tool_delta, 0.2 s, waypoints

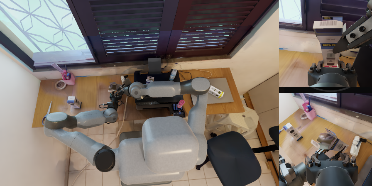R -171 1065 459, -52 80 30, 69 19 70, 77. L -193 1163 522, 2 41 91, 99 -15 4, 51. Camera 1284, 0 92 39, 100 0 0

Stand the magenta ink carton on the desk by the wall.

R510501497500499500499 L500500500500500500496
